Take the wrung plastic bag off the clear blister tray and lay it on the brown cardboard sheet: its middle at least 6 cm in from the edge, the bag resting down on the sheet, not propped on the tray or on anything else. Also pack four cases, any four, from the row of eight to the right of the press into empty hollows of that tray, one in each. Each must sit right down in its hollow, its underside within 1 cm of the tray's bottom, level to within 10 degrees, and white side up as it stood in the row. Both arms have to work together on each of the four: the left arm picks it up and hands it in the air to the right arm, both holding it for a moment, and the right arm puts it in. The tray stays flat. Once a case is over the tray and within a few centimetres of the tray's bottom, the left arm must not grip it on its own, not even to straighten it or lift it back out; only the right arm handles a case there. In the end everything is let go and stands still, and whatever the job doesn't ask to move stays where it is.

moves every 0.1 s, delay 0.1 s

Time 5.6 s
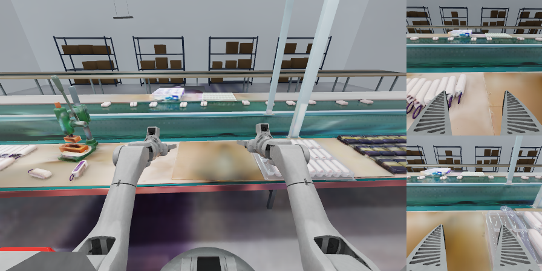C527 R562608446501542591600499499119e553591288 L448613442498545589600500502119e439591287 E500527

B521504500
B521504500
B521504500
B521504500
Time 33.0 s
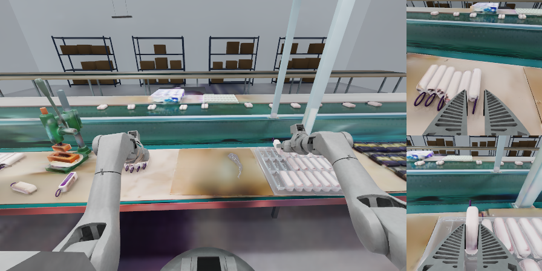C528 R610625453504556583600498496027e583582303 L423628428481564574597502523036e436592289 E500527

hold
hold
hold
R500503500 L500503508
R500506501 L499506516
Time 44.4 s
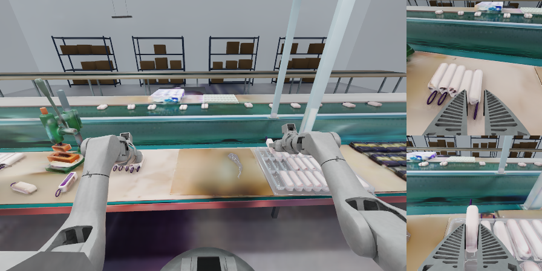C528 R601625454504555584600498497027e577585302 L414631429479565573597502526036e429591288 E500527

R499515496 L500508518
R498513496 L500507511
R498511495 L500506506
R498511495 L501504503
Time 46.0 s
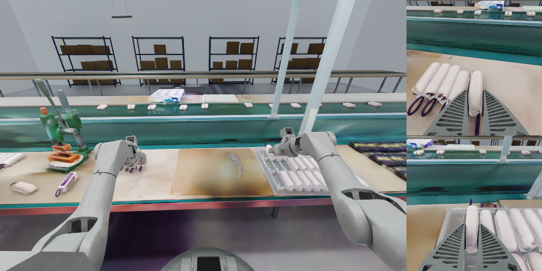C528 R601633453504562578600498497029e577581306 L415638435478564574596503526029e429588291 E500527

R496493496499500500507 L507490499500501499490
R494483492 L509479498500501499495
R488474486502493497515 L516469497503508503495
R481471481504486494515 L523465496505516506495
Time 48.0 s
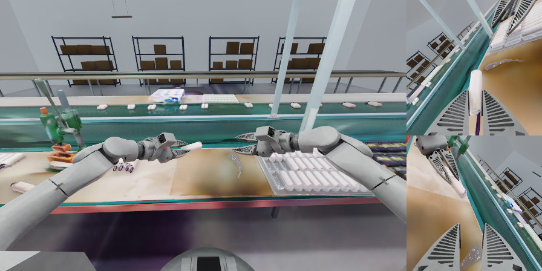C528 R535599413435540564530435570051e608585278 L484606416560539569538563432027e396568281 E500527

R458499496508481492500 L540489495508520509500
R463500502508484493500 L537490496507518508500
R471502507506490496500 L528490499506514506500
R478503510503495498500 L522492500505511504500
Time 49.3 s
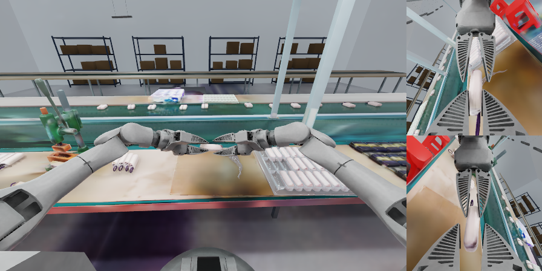C528 R514603413424542549501425566051e599583292 L505603413576542550501575434027e402563296 E500527

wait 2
R499501501500502503495
R499503501500504506495
R500505499499503504490
R500503497499501502490
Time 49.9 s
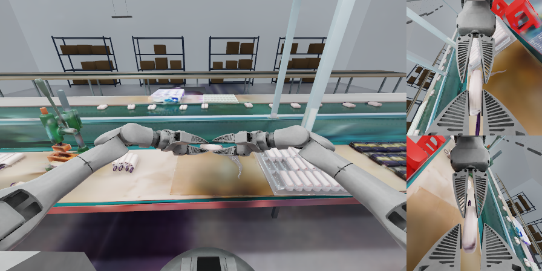C528 R513603414423538552506424565042e599584291 L505603413576542550501575434027e402563296 E500527

R501500499500501501490
R501501499500500501490
R502501500499500500490
R502501500499501500490
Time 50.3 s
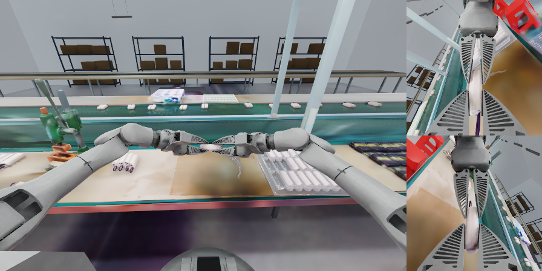C528 R513603414423537552507424565028e599585290 L505603413576542550501575434027e402563296 E500527

R501499500500501500490
R501499500500500500490
R501500500500500500495
R501500500500500500495
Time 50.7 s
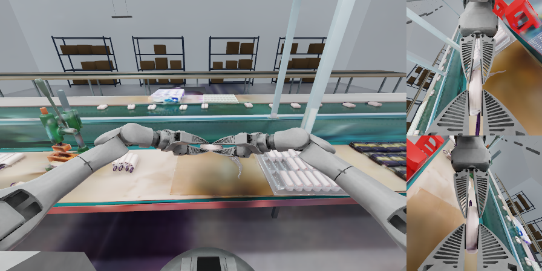C528 R513604413423538552507425565027e599585290 L505603413576542549501575434027e402563296 E500527

R501499500500500500495 L499499500500500500529
R500500500500500500505 L499499500500500500529
R511501500 L491491491500500499517
R522501499 L482483482
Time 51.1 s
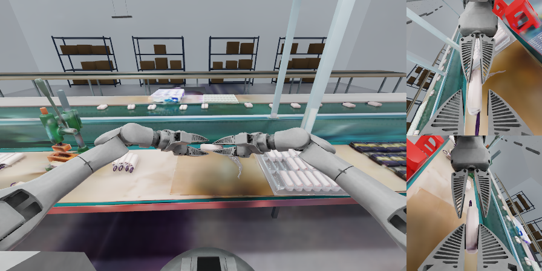C528 R515603414423537552508425565027e600585289 L504601412576542550501576435054e400562294 E500527

R533501503497508504500 L467486479
R539504505493516508500 L456491481
R543510509490520510500 L453492482
R546512513489522511500 L455492482
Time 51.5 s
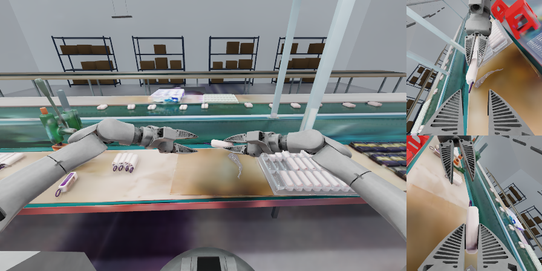C528 R528601417429534562524429566027e603586284 L490595406576541550502576435055e393558287 E500527

R546511517489523512500 L464494485
R544512519489523512500 L472497488
R541512522489523512500 L482498492
R541510523489523512500 L489499494
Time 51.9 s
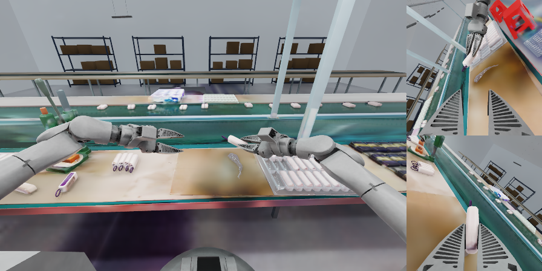C528 R548603427447534578557446562027e602589278 L477592401576542550501576435055e388553280 E500527

R540510524489523513500 L496499496
R540510526490523513500 L499500498
R538508528491523512500
R539510529491523513500
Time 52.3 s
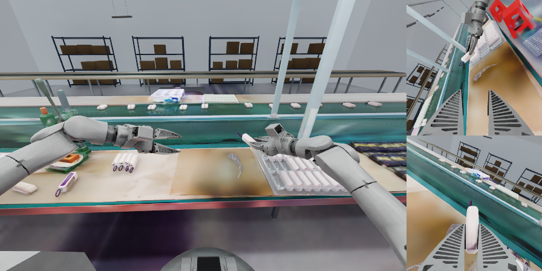C528 R569609439473540587585468541027e593592283 L475592401576542550501576435055e387552279 E500527

R537513529491523513500 L501499498
R535516529490523513500 L501499498
R527518524491520512500
R521519520493518511500
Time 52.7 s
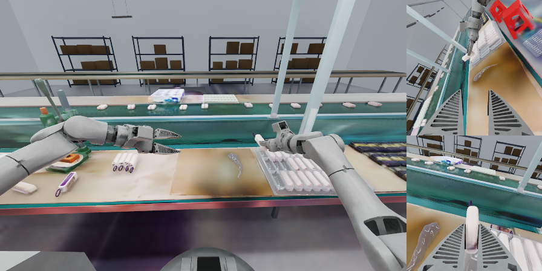C528 R586616450494550587598488513027e581589294 L475592400576542550501575434055e387552279 E500527

R511519512495513508500
R503517507496509506500
R501512504497506504500
R499506502498504503500
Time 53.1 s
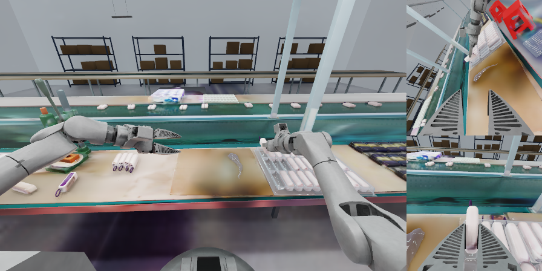C528 R590624453503555584600497498027e573586301 L475592400576542550501575434055e387552279 E500527

R499502501
R498500501
hold
hold
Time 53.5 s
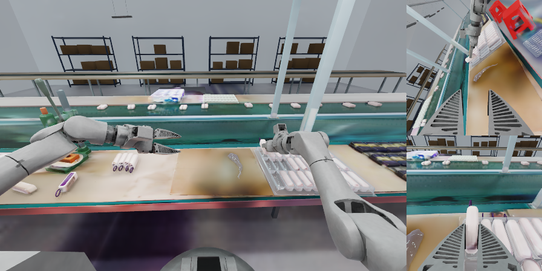C528 R590624454504556583600498497027e572586302 L475592400576542550501575434055e387552279 E500527

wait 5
R500504499
R500509499
R499512499
R499515499500499499500
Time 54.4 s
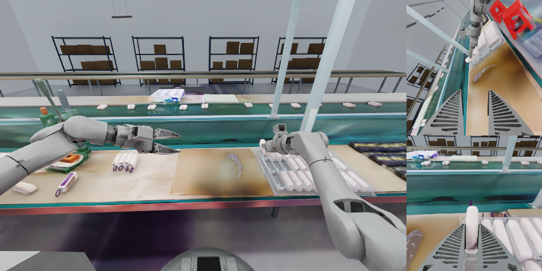C528 R590626454504556583600499496027e572586302 L475592400576542550501575434055e387552279 E500527

R500514497
R499511495
R499510496498500499500
R499509498497500499500
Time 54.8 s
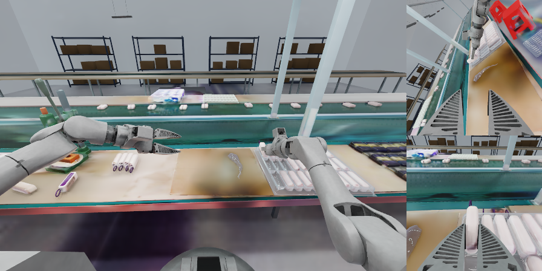C528 R590630453504556583600498497027e572586301 L475592400576542550501575434055e387552279 E500527

R499509499495499500500
R499506501495499500500
R500503503496500499500
R500503503496500499500
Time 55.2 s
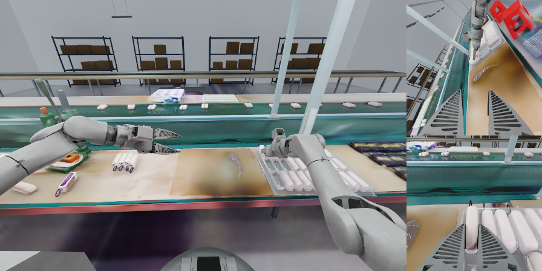C528 R590634453504562579600498497027e571584304 L475592400576542550501575434055e387552279 E500527

R499501502
R499499501
hold
hold
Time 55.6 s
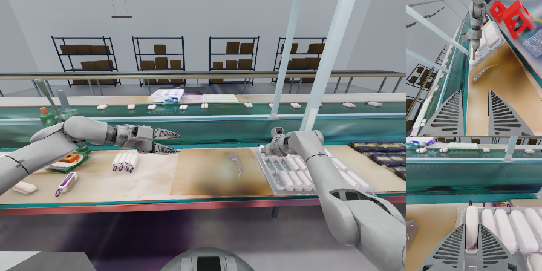C528 R590634453504563577600497497027e571582306 L475592400576542550501575434055e387552279 E500527

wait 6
R500500500500500500514
R500500500500500500512
R500492498500500500507
R500485497
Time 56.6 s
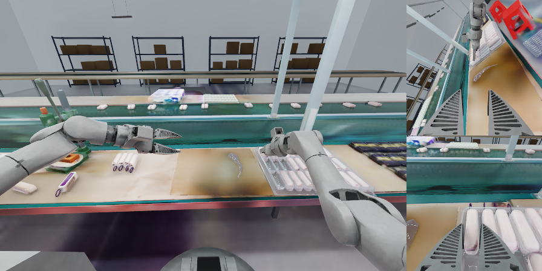C528 R590634453504563577600497497037e571582306 L475592400576542550501575434055e387552279 E500527

R501473489
R502464479
R503467470
R503473464
